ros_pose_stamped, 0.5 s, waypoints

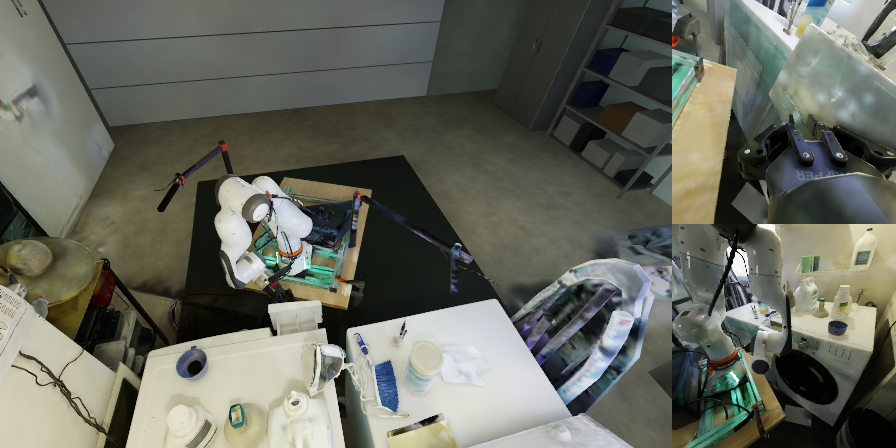R 251 87 -105, 38 82 -43, 89 -20 42, 31. Camera 948 446 1206, -69 -16 -71, -22 97 0
pose: {position: {x: 0.2508, y: 0.0868, z: -0.1053}, orientation: {x: -0.585, y: -0.609, z: -0.508, w: 0.172}}
gripper: {position: 0.0305}

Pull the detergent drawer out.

pose: {position: {x: 0.2299, y: 0.0731, z: -0.0985}, orientation: {x: -0.590, y: -0.607, z: -0.500, w: 0.181}}
gripper: {position: 0.0303}
